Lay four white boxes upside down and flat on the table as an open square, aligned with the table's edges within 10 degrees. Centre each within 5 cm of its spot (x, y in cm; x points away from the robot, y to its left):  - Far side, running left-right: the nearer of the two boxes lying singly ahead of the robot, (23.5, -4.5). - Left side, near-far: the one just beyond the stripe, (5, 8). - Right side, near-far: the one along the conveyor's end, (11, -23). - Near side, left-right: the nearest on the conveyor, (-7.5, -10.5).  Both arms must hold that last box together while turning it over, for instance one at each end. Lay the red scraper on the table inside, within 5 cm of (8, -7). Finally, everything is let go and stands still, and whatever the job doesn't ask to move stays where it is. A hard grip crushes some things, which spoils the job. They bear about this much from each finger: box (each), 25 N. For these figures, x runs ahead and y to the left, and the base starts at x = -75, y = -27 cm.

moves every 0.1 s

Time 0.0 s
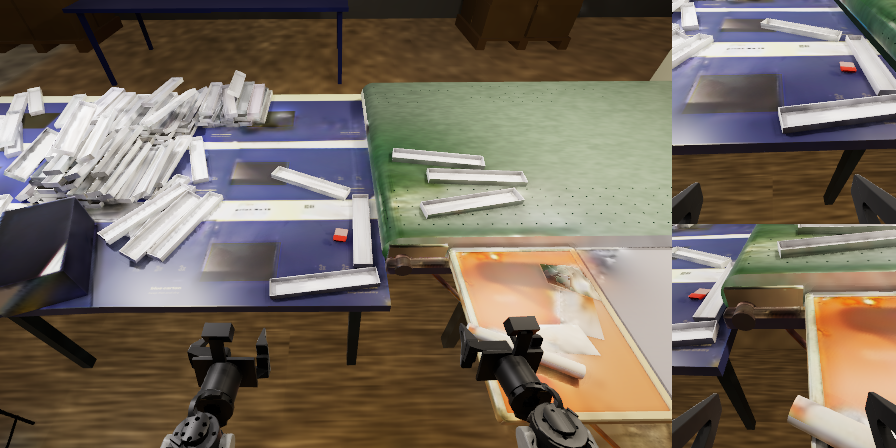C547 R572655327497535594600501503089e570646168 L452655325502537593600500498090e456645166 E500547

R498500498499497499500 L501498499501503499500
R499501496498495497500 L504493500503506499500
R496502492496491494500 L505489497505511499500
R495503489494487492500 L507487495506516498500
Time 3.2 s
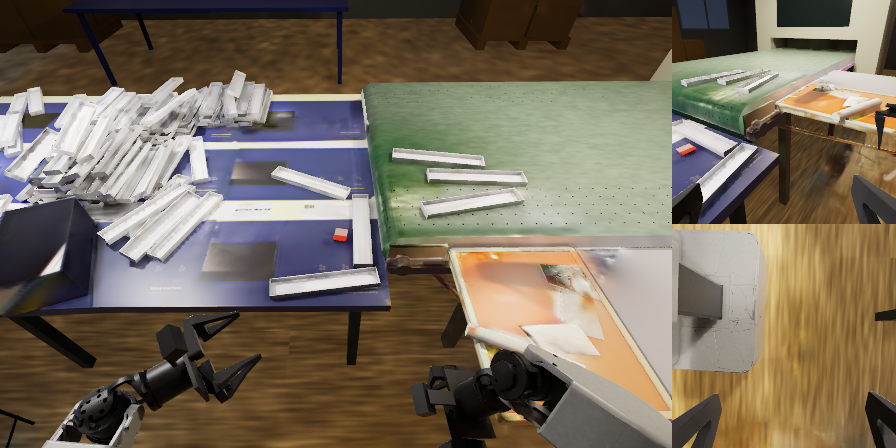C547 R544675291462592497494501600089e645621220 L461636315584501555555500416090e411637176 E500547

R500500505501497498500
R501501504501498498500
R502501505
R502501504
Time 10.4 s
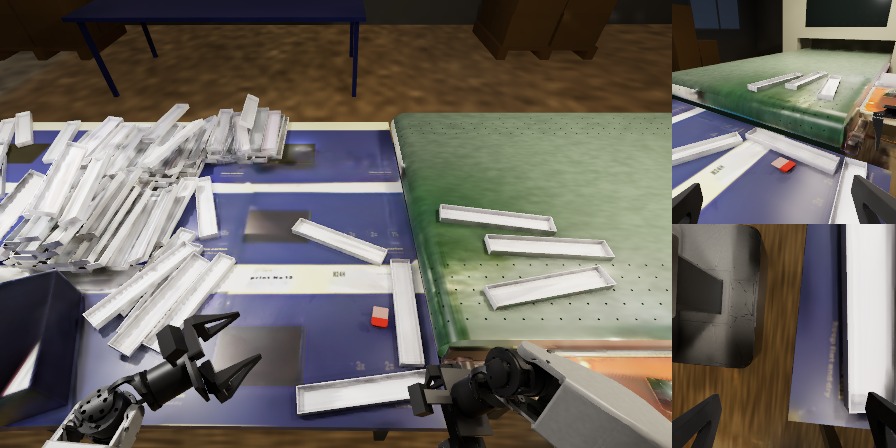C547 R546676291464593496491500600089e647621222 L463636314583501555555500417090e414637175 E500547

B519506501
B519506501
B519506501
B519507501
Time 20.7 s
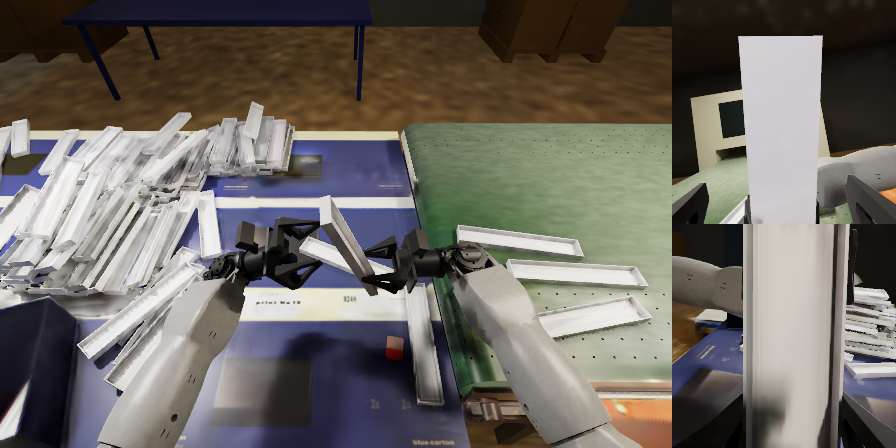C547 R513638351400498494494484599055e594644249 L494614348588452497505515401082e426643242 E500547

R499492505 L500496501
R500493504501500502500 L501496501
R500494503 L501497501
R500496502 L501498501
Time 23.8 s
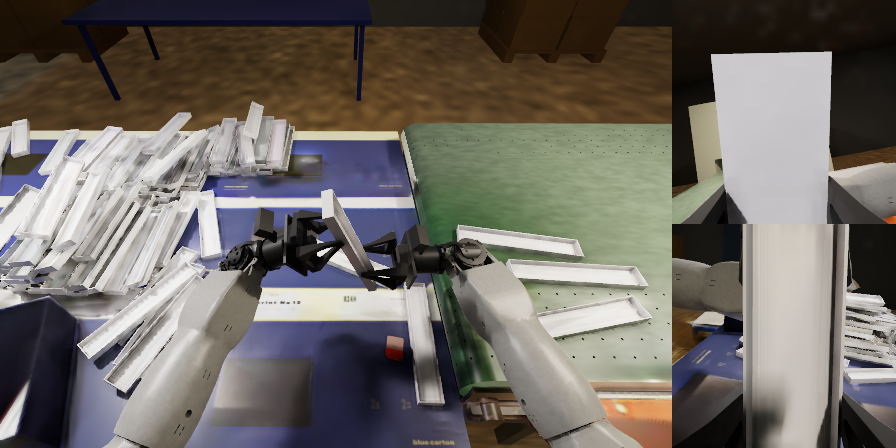C547 R513636352400496494495483598055e593644250 L503606348587450496505517402055e430643245 E500547

R500500500500500500528 L500500500500500500506
R500500500500500500528
R500500500500500500517
hold
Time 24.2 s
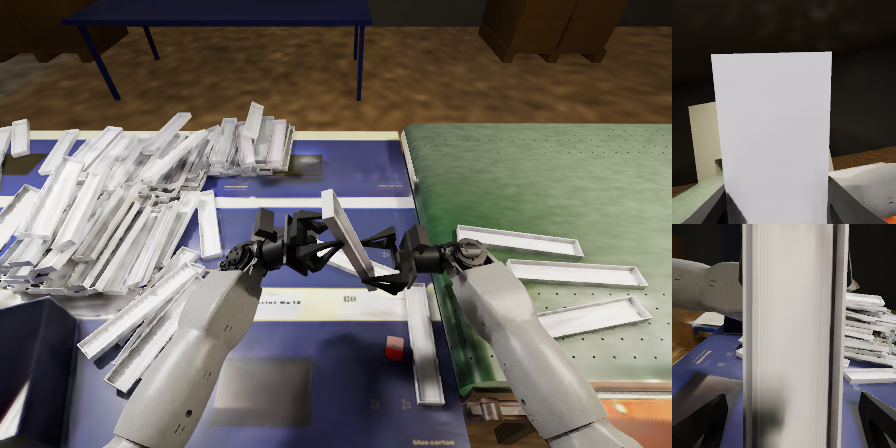C547 R513636352400496494495483598081e593644250 L504606348587450496505517402055e430643245 E500547

hold
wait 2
R505501500 L498501500
R510501501 L496503500
R517503500501499498495 L493504500
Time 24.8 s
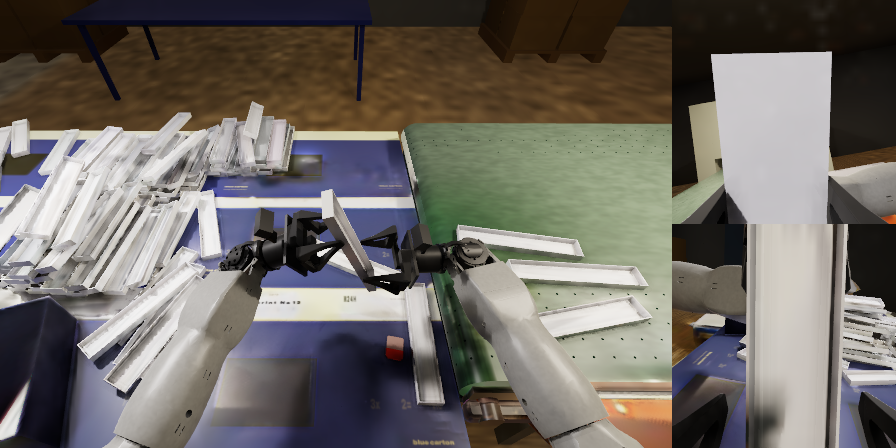C547 R514636352400495493494483598080e594644250 L503606348587450496505517401055e430643245 E500547

R521506498502498495495e522493502 L491505501
R519511496506496490492e527490505 L492508502500500503500
R517513495510495487492 L495510503499499506500
R510514492511493485492 L498518504499499512500
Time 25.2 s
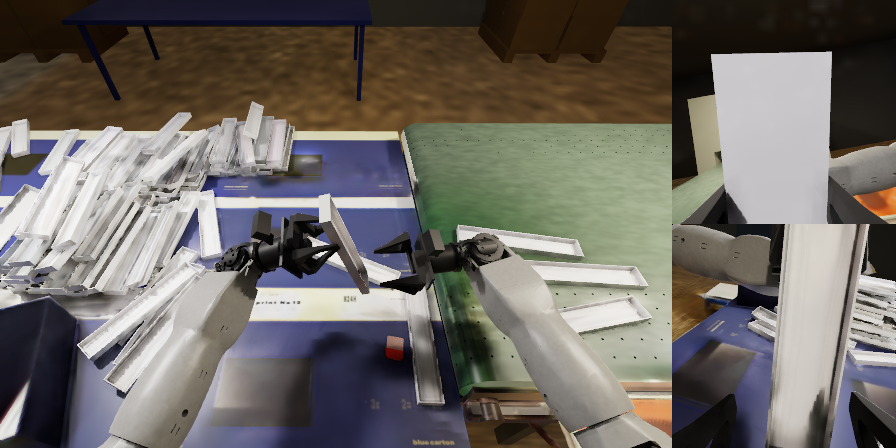C547 R522641350401510488486475596068e602641252 L502610348589455496504516401055e427642245 E500547

R506514490511492485492 L499524507499499517500
R503513489511492485492 L499526508499499520500
R505513491512492485495e526485509 L497524510499498520500
R505513490512492485500e527483509 L497525510499498520500
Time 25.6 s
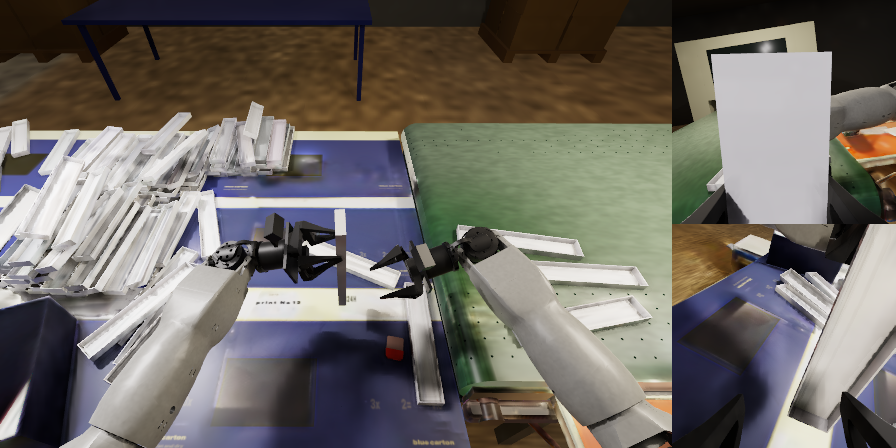C547 R520646345407529479470466589059e607638255 L503621350597477498501515401055e421639247 E500547

R512513494512493484500 L498526510499498520500
R511511495512493485500 L499526509499499521500
R507511492512492485500 L499525508498499520500
R504514489511492485500e519486506 L498524509499498520500
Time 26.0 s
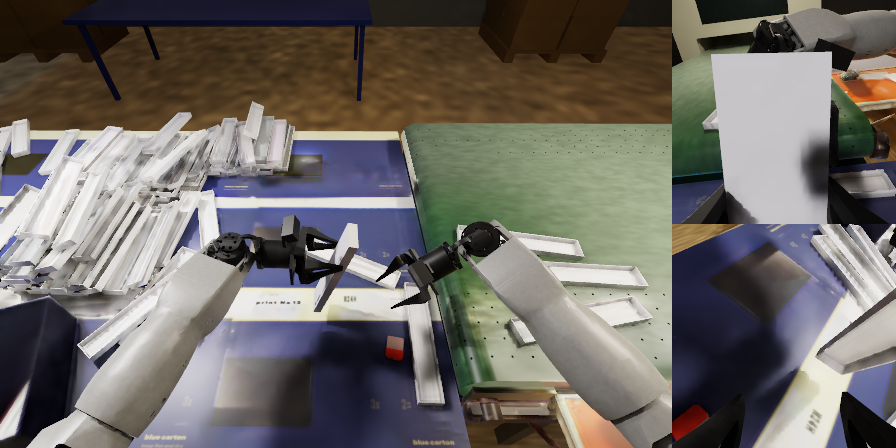C547 R528653342420556478451461578059e617632256 L507634354599510499498511401055e416634252 E500547

R504514489511492485500e519485506 L498524510499498520500
R507512492512492485500 L499524509499499520500
R510510495512493485500 L499523510499499520500
R508512492511492485500 L498523511499499520500
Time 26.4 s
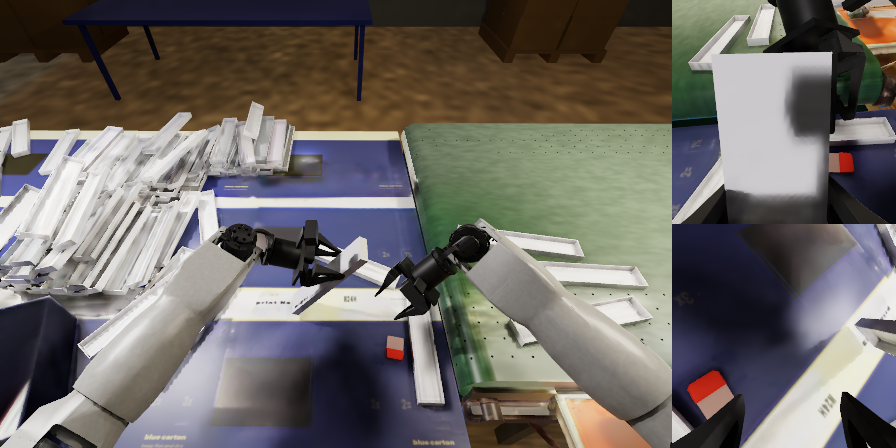C547 R529658339434573480437461567059e622628258 L508644356594535500497509400055e413630256 E500547

R505514489511492485500 L498523511500498520500
R505514489511492485500e512489504 L498523512500498520500e502492515
R504513489511492485500e512488506 L498524511499498520500
R507511493512492485500 L500524510498498519500
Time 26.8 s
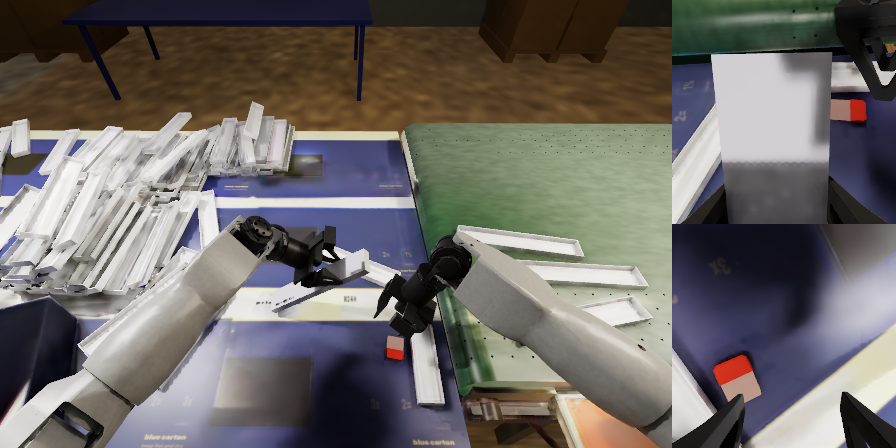C547 R530666333457589486419469550059e625625259 L506658360577564502497506400055e413626263 E500547

R508510496512493486500 L503522509499499519500
R506511492511492486500 L503522510499499519500
R504513488510492485500 L502521511499499519500
R504514489510492485500e505493504 L502521512499499519500
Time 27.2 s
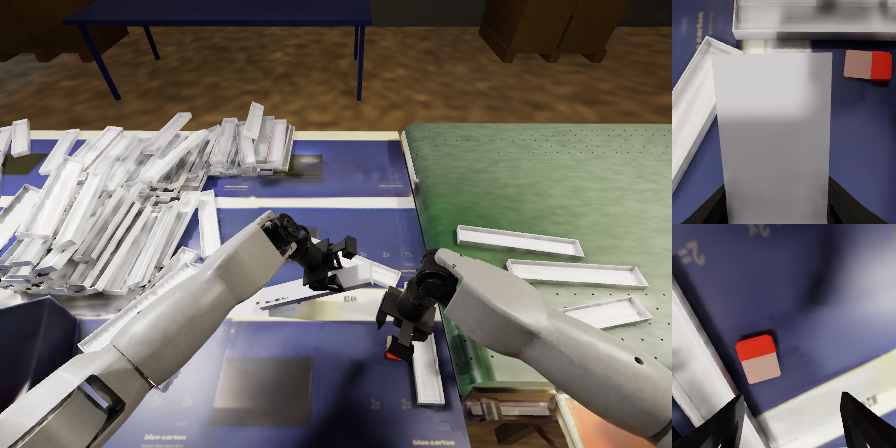C547 R533672330478598498409481537059e626624259 L507669363555583501497503400055e418623271 E500547

R504513491511492486500e505492506 L502522512499499520500
R506510495512493486500 L503521512499499519500
R506510495511493486500 L503521512499499519500
R504513494508494489500 L503521510500499515500
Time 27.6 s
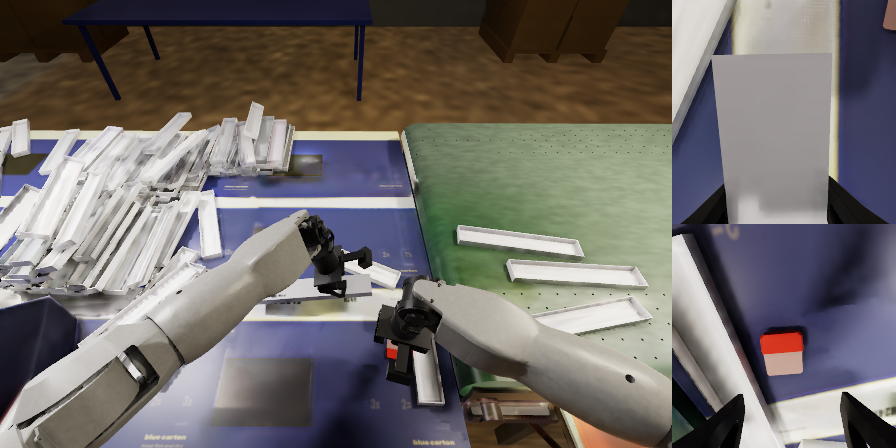C547 R536677327499599512403496525059e627622261 L507681366530595499498500400055e425620279 E500547

R501515495505496494500 L503520509500499510500
R501512498503498496500e502496504 L501515505500499506500
R500511499e502495505 L499513504500499504500
R501507503 L499513501
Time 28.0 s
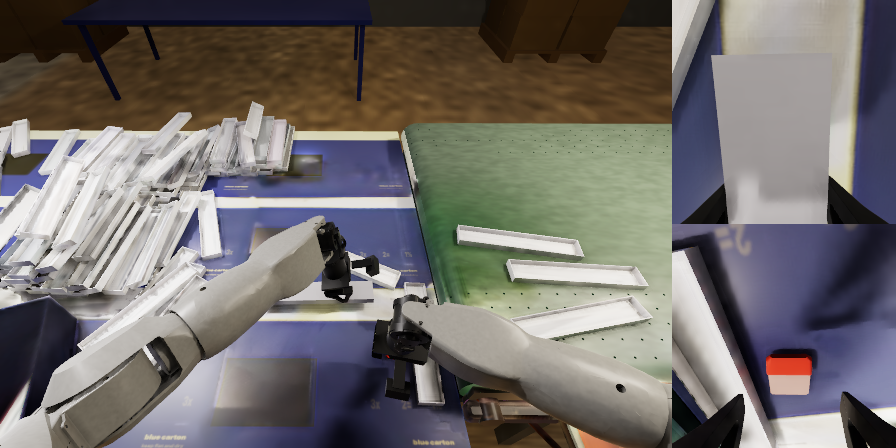C547 R536682325504599515402500521059e627622261 L509688367522598499499499400055e430620282 E500547

R502506505 L498512502
R501506503 L499510501
R501506501 L501507501
R501505500 L501507499
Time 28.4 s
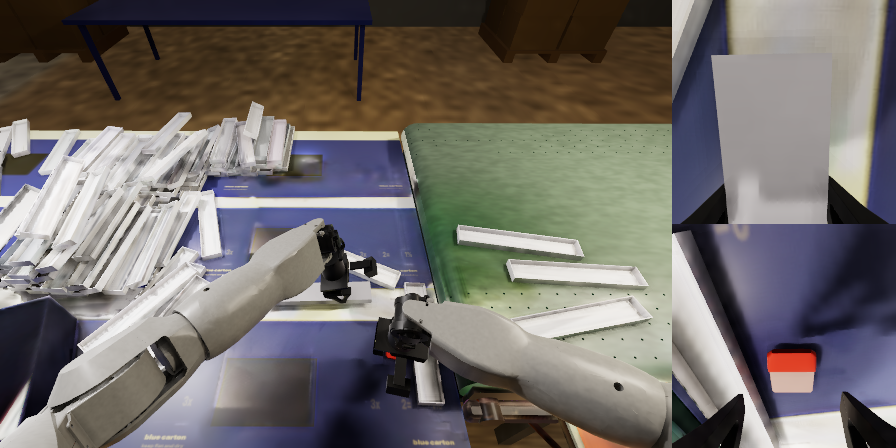C547 R537683327504599516402500522059e627622262 L508690368521598499499500400055e432620282 E500547

R500504500e502496504 L500508499
R499504500e502495505 L499509499e506506496
R501501502 L499507499e505505497
R501500502 L501505498499500500518
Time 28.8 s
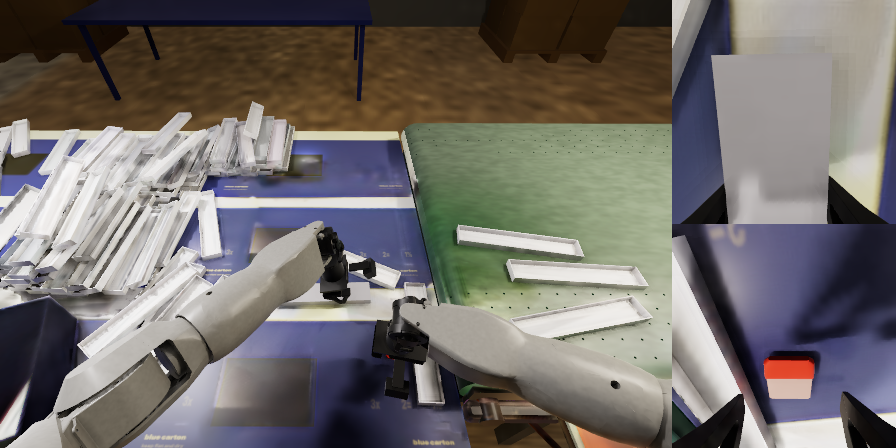C547 R536685326504599516402501521059e627621263 L508693369521598500500500400057e433622281 E500547

L501504498499500500518
L501502499500500500512
hold
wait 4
R501504501 L498495500
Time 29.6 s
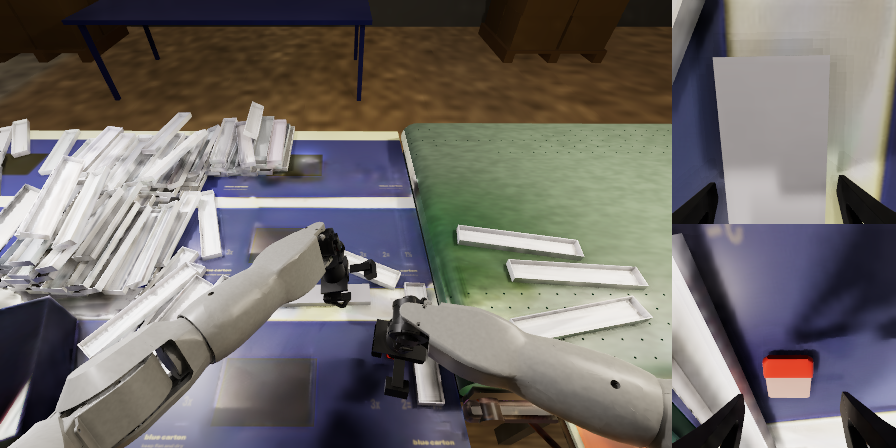C547 R536685326503599516402500521059e627621263 L508693368521598500500500400072e433622281 E500547

R502508503501499500500 L497490500
R503514504 L493480499501500499500
R503518503500498500500 L487474498501500498500
R503519501 L478474494503500494500
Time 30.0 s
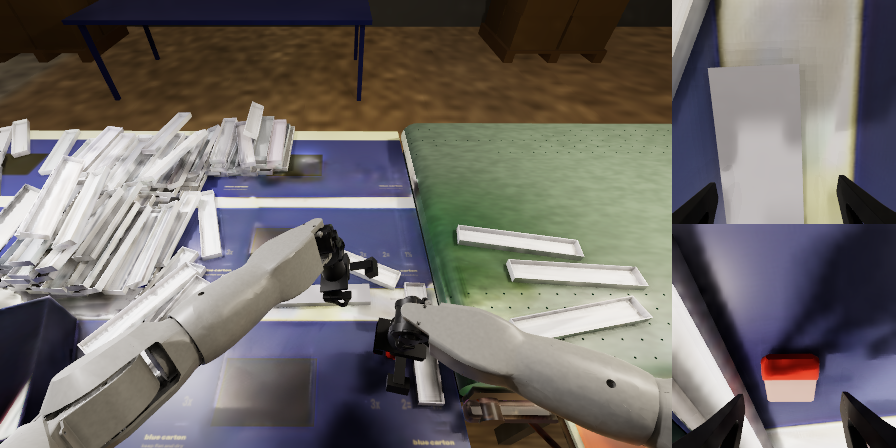C547 R538689330503598518402499521059e627621263 L508686366524597500497501400072e428621279 E500547

R502516501 L473475491505501491500
R500511500 L468482485504501490500
R498508498 L470490481503501490500
R498505497 L480497486502501494500
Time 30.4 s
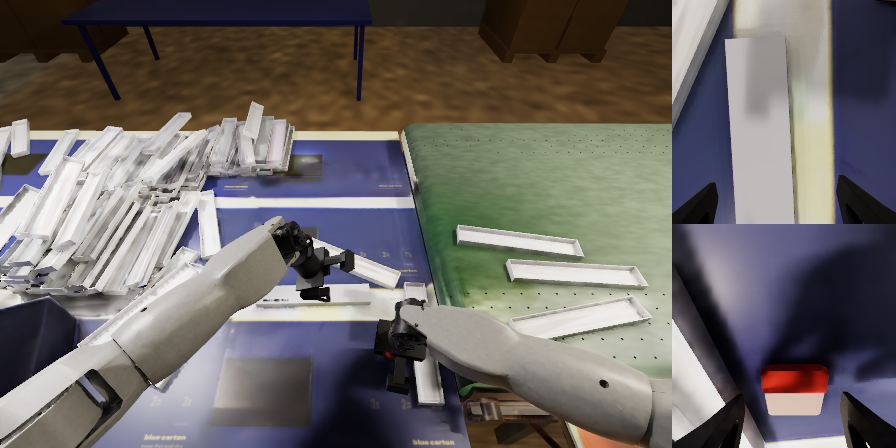C547 R536693331503598518402499520059e625622264 L494678362538592507498508400072e413621270 E500547

R499504497500500500495 L487499489501501497500
R500504497500500500495 L494495493502501496500
R499503497499499500492 L498494496501501496500
R500503497499499499492 L498498499
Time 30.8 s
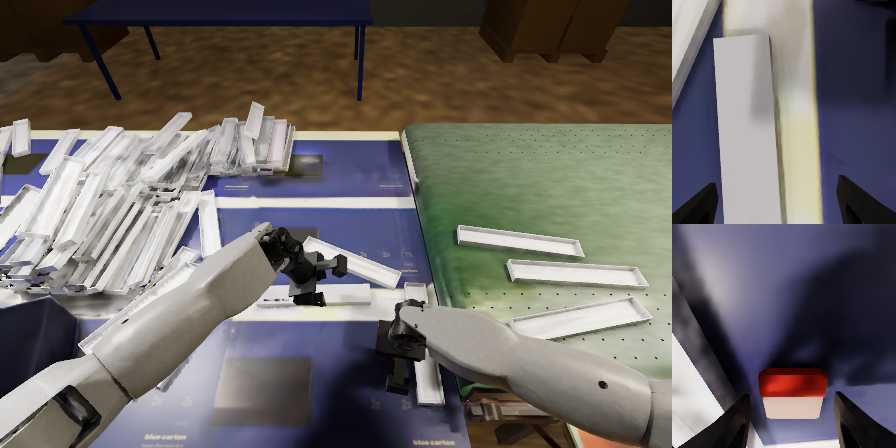C547 R538693331503598518402499521049e627622262 L496675360542590507496510401072e410621267 E500547

R500502498500500499492 L496501500
R499501497500500500492 L498500500
R499501498499499500492
R500501499499500500492
